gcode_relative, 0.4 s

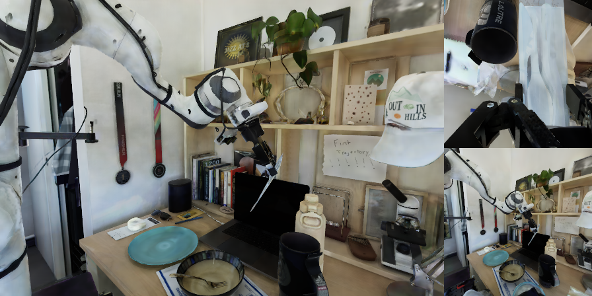R 626 -164 349, 24 -44 -87, 87 49 -1, 51. Camera 73 -536 498, 67 74 -12, 74 -67 1

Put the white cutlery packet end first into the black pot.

G91 G1 X-14.2 Y-65.4 Z10.7 A-7.7 B-4.2 C0.5 S11.7
